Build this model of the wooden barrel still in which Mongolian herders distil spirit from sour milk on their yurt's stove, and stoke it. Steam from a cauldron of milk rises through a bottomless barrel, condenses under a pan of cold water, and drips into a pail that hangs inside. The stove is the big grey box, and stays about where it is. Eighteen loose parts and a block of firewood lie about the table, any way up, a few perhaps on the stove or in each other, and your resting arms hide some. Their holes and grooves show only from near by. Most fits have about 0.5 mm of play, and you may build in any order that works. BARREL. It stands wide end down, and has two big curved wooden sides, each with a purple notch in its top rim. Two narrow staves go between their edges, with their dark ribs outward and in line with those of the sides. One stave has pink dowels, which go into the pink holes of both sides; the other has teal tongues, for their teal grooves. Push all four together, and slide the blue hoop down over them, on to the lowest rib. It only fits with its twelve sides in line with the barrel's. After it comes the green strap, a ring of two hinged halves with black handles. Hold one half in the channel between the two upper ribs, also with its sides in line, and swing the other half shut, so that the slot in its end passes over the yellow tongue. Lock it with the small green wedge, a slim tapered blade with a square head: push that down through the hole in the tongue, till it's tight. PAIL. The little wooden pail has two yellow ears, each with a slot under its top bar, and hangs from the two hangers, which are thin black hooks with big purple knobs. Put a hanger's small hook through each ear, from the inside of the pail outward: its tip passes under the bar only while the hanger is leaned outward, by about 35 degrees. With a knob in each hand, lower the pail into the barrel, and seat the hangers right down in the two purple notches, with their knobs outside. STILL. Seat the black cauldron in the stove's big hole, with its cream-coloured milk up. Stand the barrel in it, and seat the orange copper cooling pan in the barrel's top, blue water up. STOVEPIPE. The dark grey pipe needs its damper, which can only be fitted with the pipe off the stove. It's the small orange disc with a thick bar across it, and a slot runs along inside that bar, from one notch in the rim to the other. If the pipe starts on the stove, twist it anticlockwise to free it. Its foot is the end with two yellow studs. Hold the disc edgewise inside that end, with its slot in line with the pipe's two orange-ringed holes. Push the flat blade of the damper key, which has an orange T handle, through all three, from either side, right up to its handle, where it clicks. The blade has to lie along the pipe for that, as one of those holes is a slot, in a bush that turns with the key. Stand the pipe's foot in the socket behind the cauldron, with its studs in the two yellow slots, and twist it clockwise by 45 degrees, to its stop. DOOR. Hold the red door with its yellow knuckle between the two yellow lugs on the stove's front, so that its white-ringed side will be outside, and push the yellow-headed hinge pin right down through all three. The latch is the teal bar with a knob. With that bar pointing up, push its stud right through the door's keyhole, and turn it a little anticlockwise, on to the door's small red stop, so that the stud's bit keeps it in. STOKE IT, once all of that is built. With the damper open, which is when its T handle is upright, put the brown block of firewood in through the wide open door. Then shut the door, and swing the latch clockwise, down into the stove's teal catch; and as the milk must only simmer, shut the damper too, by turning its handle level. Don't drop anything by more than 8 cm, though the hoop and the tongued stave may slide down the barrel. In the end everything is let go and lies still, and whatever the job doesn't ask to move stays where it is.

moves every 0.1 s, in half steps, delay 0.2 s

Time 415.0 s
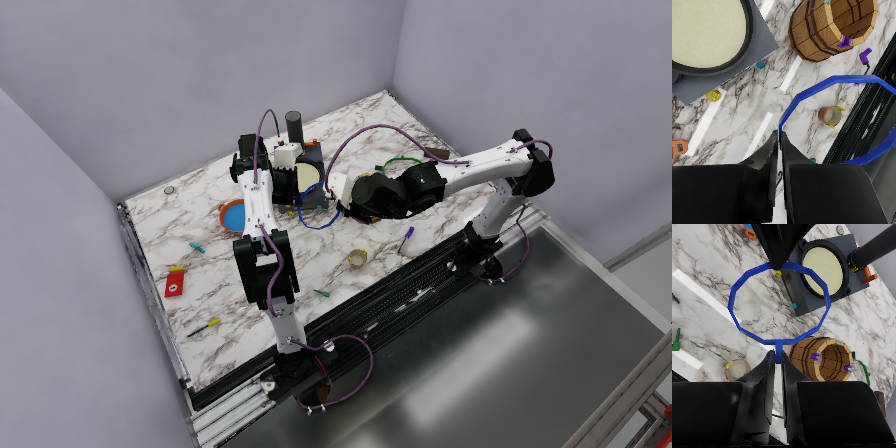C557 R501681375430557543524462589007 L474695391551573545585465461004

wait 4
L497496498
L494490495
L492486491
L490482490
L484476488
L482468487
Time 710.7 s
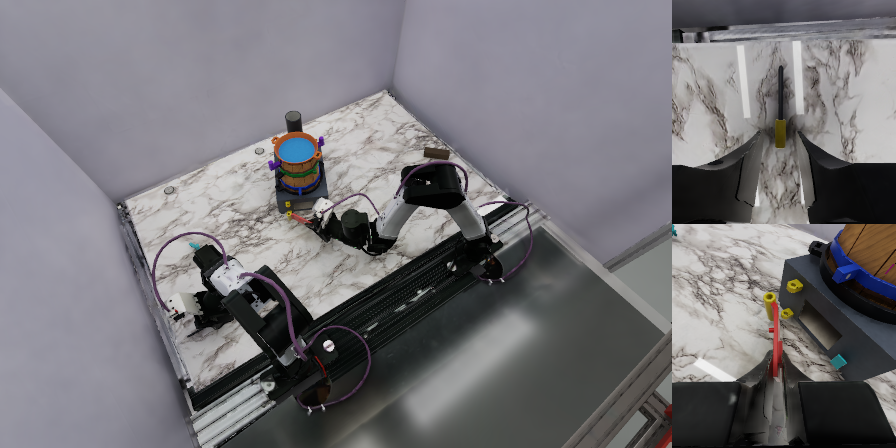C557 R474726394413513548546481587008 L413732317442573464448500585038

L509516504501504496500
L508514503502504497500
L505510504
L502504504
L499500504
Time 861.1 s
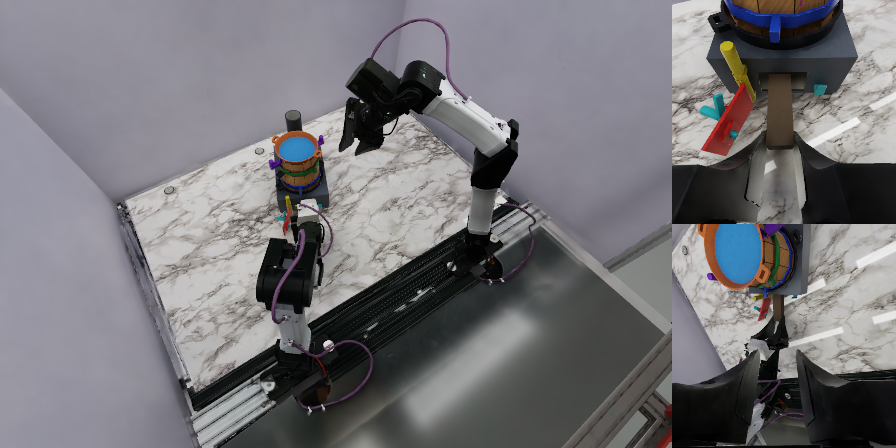C557 R506659407456580541590541516043 L474726393485526595599501516028

L505500504
L503500502
hold
hold
L499498512
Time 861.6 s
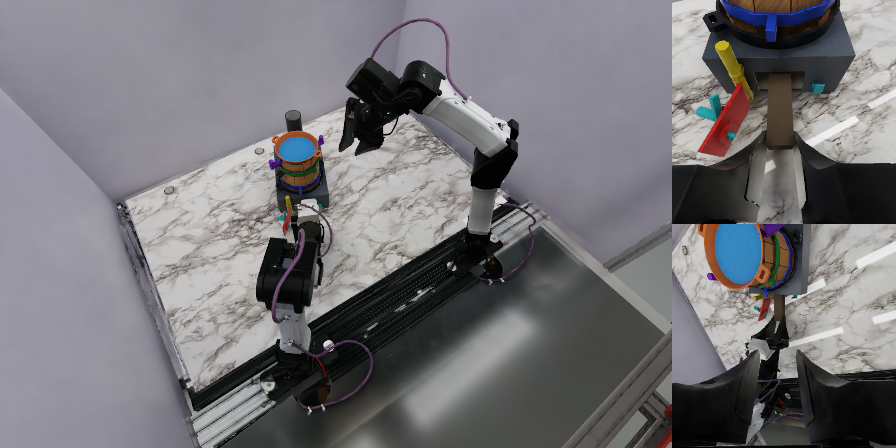C557 R506659407456580541590541516043 L475726393486527595599501514028

L496498522
L495500531
L495502531
L494506528
L495506526
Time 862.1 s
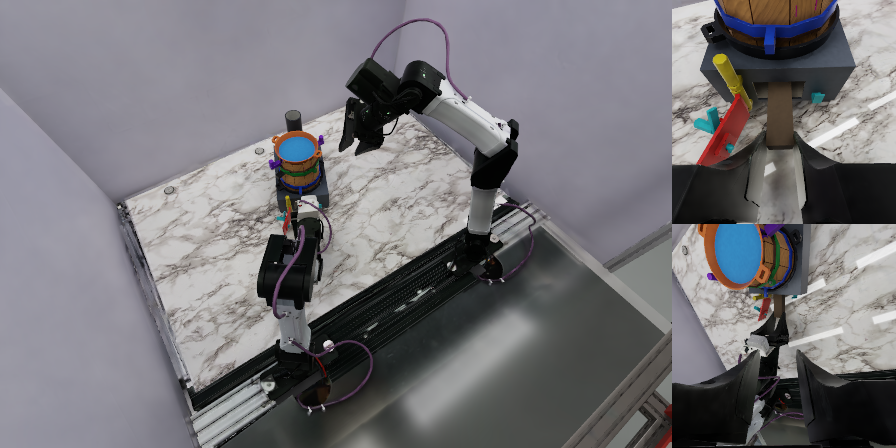C557 R506659407456580541590541516043 L475725397486526596599501514028

L496506529
L496506529
L497506530
L496506529
L494506528
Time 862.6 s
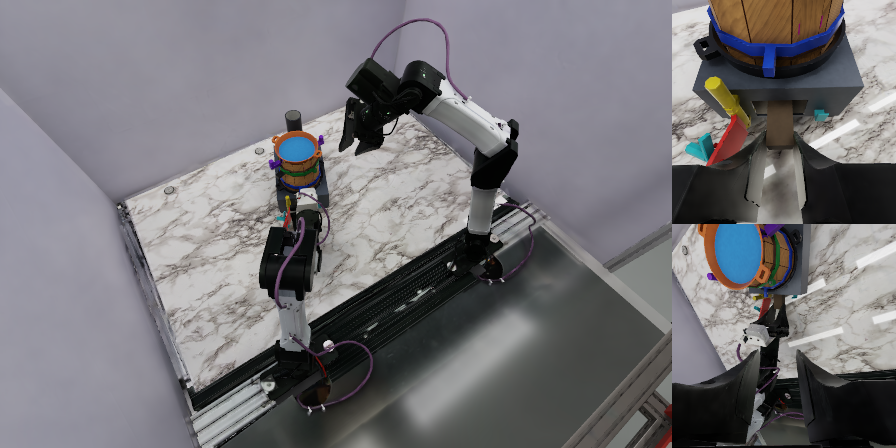C557 R506659407456580541590541516043 L473726404486525596599501514028

L495506524
L496506519
L500506510
L500506510
L499504512
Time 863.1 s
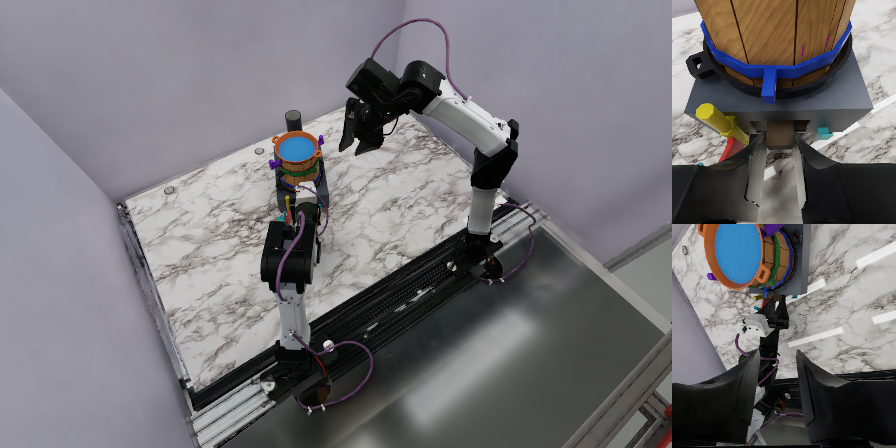C557 R506659407456580541590541516043 L473726409486525596599501514028

L498504516
L496504515
L497504508
L499506502
L498504499
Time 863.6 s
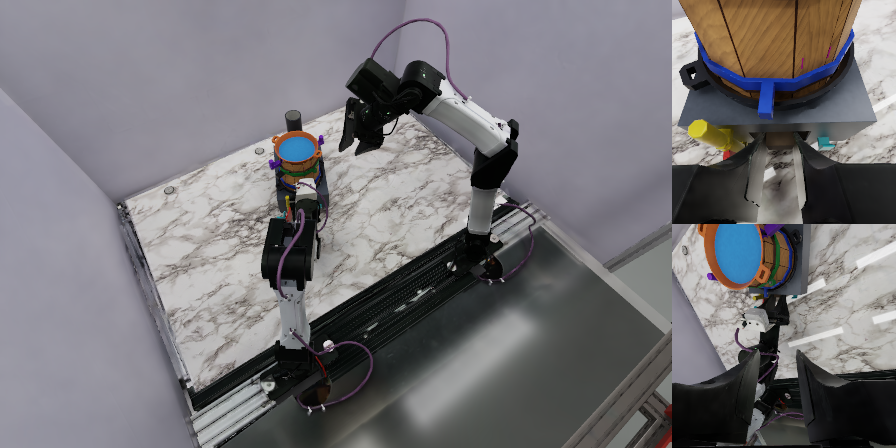C557 R506659407456580541590541516043 L472726412487526596599501514028

L500504500
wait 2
L501502498500500500514
L501502498500500500508
L500502500500500500506
L500500500
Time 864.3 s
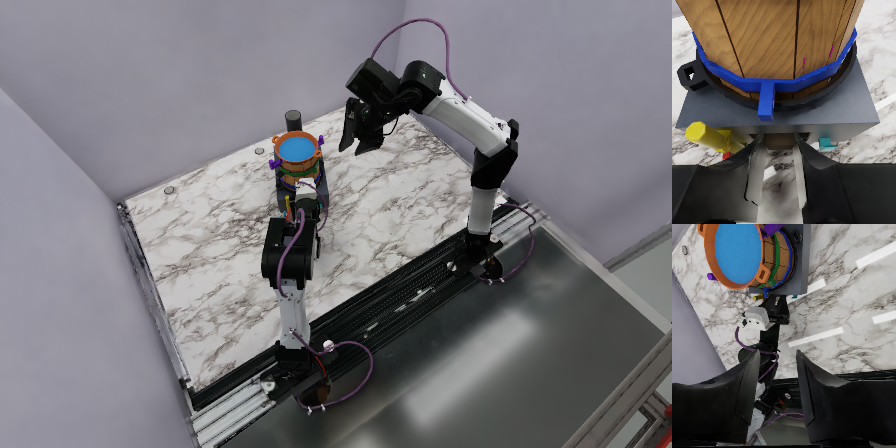C557 R506659407456580541590541516043 L472727413487526596599501514033

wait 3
L500500493
L502500487
L503500480
L503500475
L504500468
L505496466
L505490469
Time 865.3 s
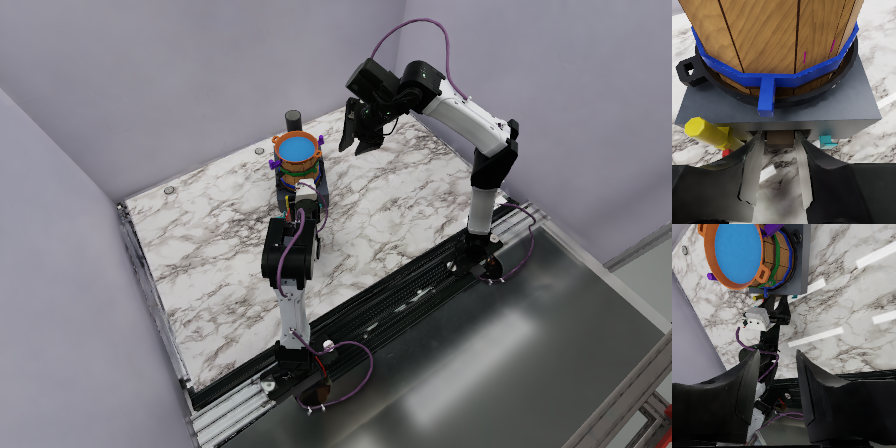C557 R506659407456580541590541516043 L472728411487527595599501514035

L504480471
L505476474506498499500
L505476479506498499500
L505478484506498499500
L505484486
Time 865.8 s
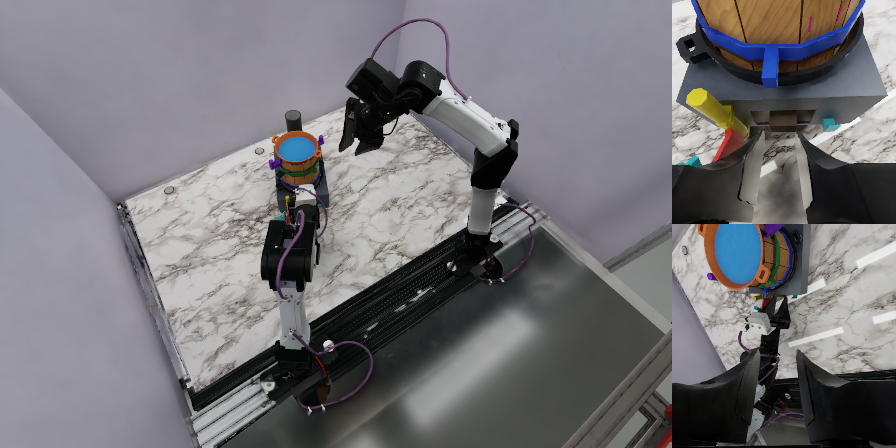C557 R506659407456580541590541516043 L472729408486529595599502514035

L505486486
L505486486
L505486486
L503486490
L501486496
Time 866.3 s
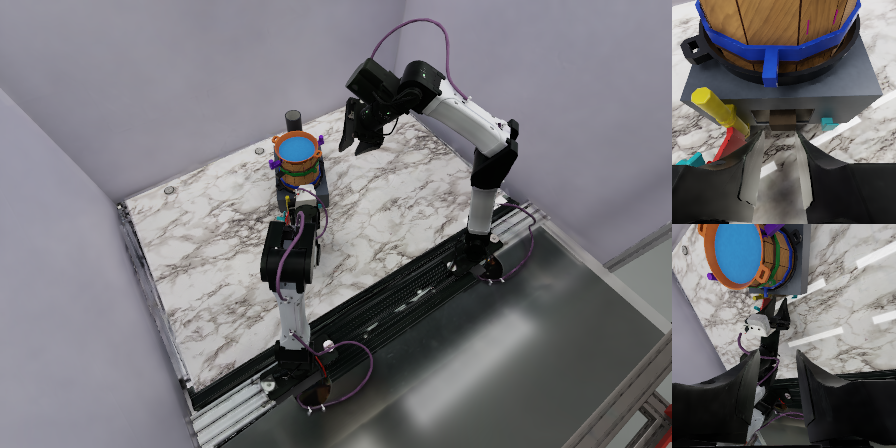C557 R506659407456580541590541516043 L472729407486528595599502514035

L498492499
hold
L501504498
L501504498
hold
